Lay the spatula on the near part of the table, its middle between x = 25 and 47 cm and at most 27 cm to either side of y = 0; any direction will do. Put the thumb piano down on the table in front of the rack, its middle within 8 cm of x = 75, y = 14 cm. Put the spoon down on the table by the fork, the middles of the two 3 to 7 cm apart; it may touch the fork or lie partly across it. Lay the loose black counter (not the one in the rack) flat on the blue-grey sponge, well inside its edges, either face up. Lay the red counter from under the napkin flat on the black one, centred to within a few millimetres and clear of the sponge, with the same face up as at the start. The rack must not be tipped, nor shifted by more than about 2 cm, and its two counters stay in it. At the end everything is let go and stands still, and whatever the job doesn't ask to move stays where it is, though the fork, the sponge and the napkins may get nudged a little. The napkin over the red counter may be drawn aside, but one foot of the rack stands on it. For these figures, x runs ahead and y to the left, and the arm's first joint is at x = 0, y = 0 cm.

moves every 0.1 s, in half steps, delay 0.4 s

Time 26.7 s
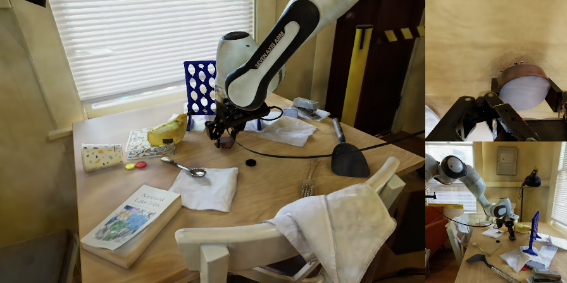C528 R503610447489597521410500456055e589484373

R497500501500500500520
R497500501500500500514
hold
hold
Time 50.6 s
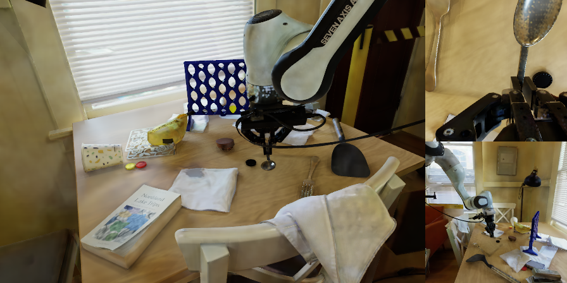C528 R532599411508598519401506511012e602460348

R536522479499516513490
R521514484499510513490
R505514487499506513490
R494516489499504513490
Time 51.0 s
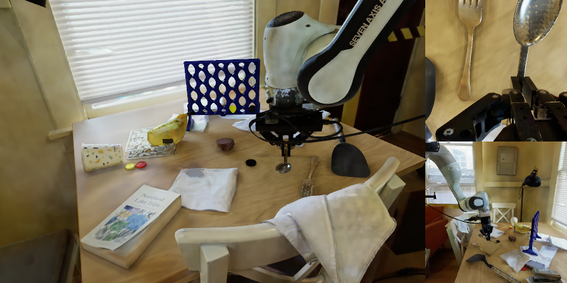C528 R544600409511597520404505526012e606457346

R486518491499502513490
R485518494500502511490
R486516497500502511490
R484508498500502511490
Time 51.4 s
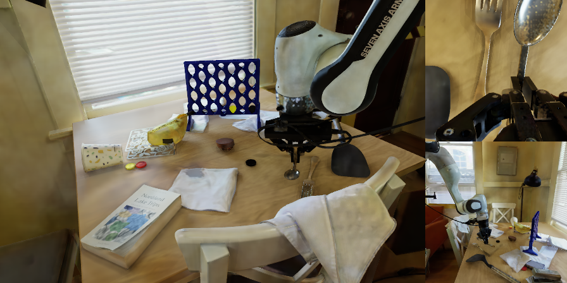C528 R549605407512597520405505531012e606457346

R481504499499502513490
R480504501499500513490
R478506500499500513490
R480502501499500513490
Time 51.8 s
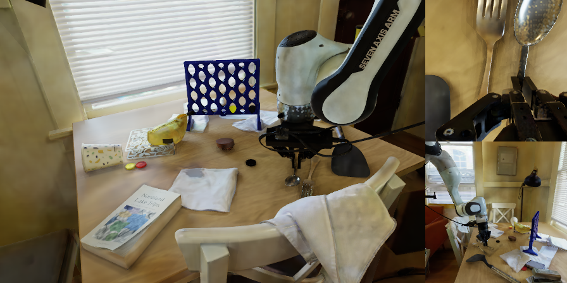C528 R550609406512597520405505531012e603459346

R480496501500500511490
R478492500498500510490
R478488500498500510490
R477486500498500510490
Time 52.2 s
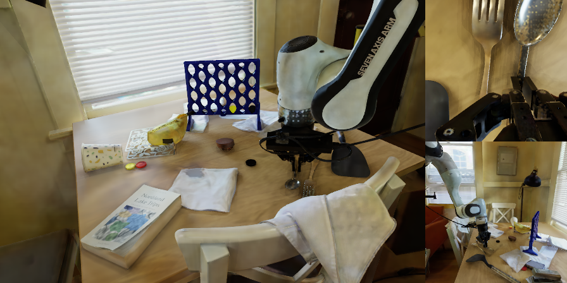C528 R550611406512597520405505532012e602460346

R478488500498500510490
R481488499498498510490
R487490499499498508490
R494490498
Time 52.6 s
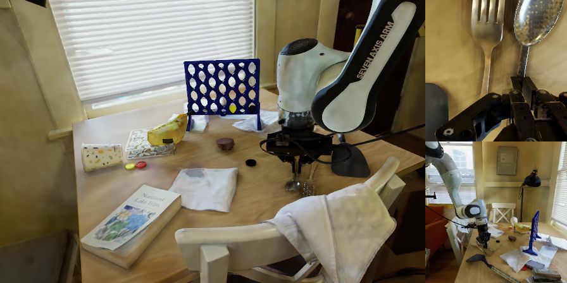C528 R550612406511597520405504532012e601461346

R501492496
R505492493
R505494493
R507496494
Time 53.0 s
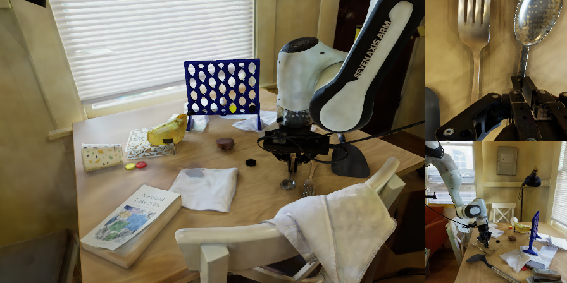C528 R547612407508598521405500533012e601461346

R508500495
R508500497
R504502500
hold
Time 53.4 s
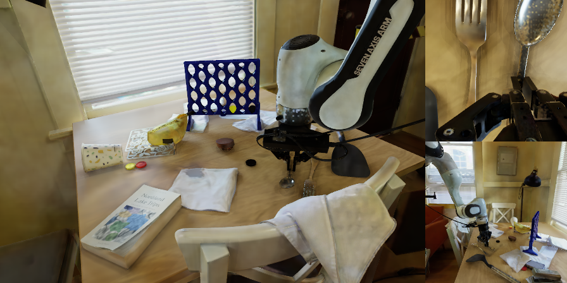C528 R547611407506598520405500532012e602460347

hold
hold
R497500501501500498515
R497500501501500498515
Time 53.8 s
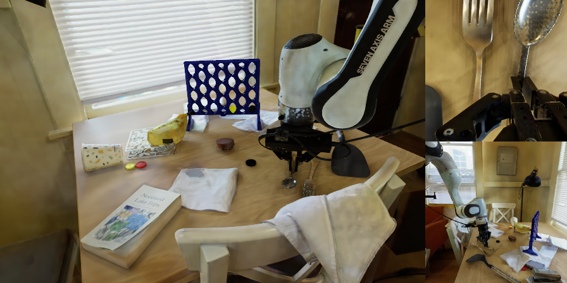C528 R548610406507598520405500532012e602460347

R497500501501500498515
R497500501501500498507
hold
hold
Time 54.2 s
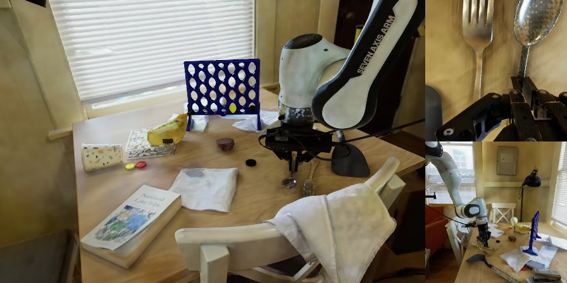C528 R548610406506598520405500532016e602460347

hold
hold
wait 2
R504502501
R503486503
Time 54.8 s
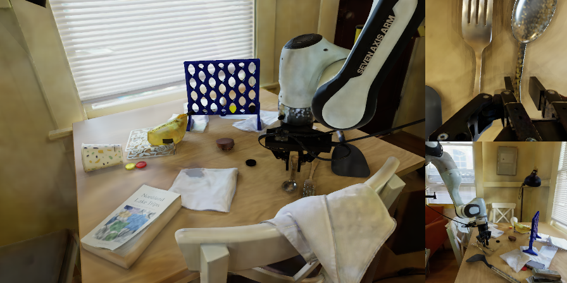C528 R547610406506598520405500532027e602460347

R503468503
R493438506498490499500
R487410506496482499500
R478410507491468496505
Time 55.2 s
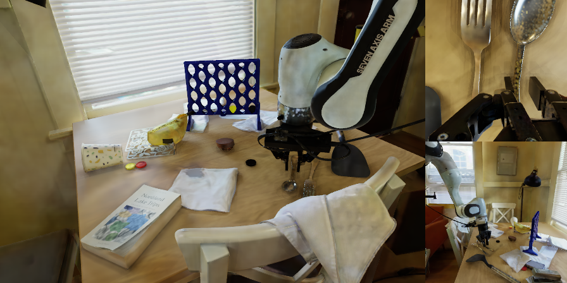C528 R547610406507598520405500532027e603459347

R475420510487458495505
R472442513486452497507
R469462518487448495500
R467478519487446495507
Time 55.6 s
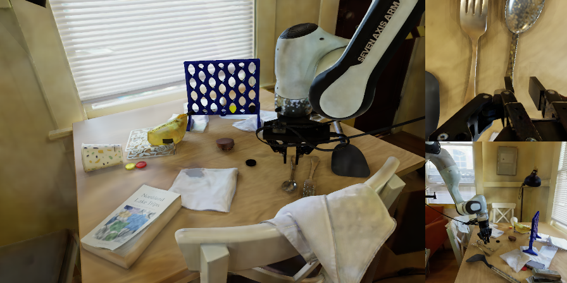C528 R545604408507598520404502527027e606457346

R463488518487446495500
R459494517488446498507
R458500516488446498500
R457506518488446498506
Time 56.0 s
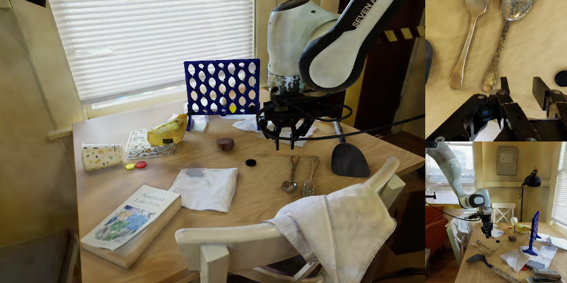C528 R541595410505599516400505504035e611454350

R455510517486448497500
R454514521488448498506
R454516521488448498500
R451520522487446499506
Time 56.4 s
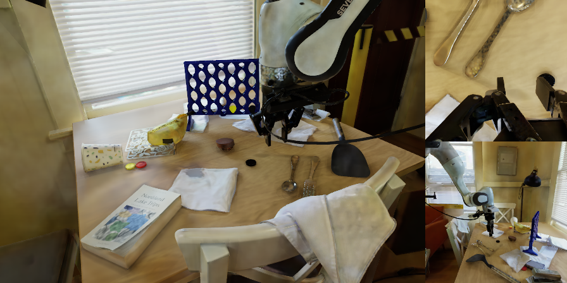C528 R536592413504599512403507476043e611454354

R452524520487446499500
R451530522489448500507
R451536522489448502500
R455552517489454502505
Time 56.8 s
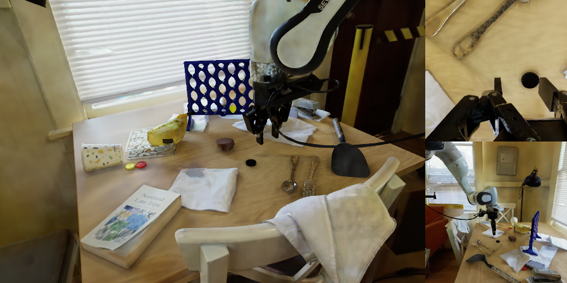C528 R531592416503600508413506451049e608456358

R460564515490462503500
R468562511493474502500
R476560506495484502500
R480554503497492503500
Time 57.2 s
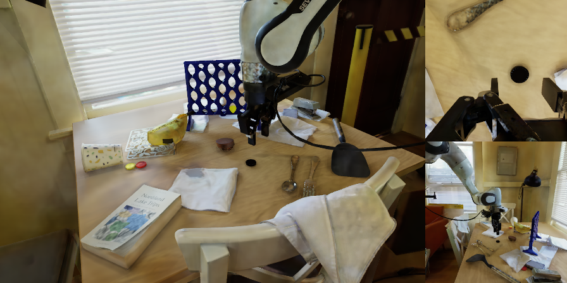C528 R525594419501600504430504429056e605460362

R482548502
R484544502
R483540504
R485534505
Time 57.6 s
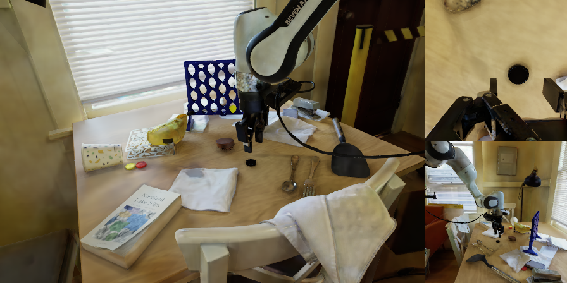C528 R523600420502600501440502420058e601465366

R485532507500500506500
R485532505500500506500
R485534505500500506500
R485532505500500506500
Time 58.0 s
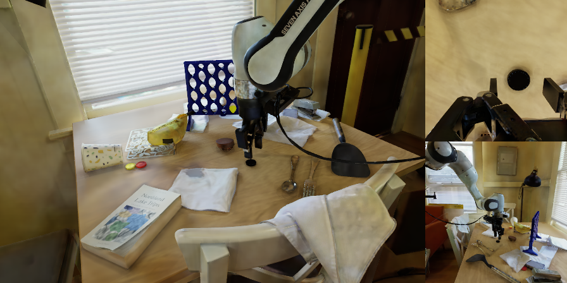C528 R522605420503600500441502419058e599467367

R485528505500500506500
R485522505500502506500
R485518505499502508500
R485516505499502508500
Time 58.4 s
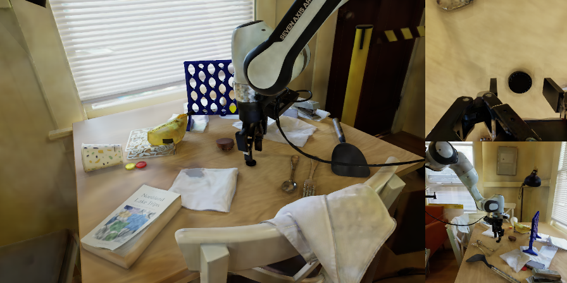C528 R522607420503600500441502419058e598468367

R490516505
R495512502
R496506500
hold
